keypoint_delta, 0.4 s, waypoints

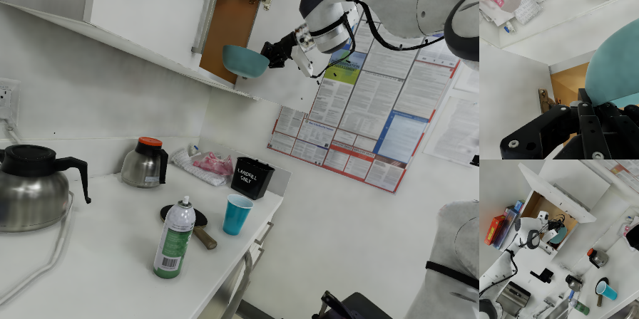R 24 -160 940, -64 61 46, -69 -20 -70, 6. Camera 420, 7 22 97, 95 -30 0

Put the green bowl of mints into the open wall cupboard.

R368504520549498539548500557
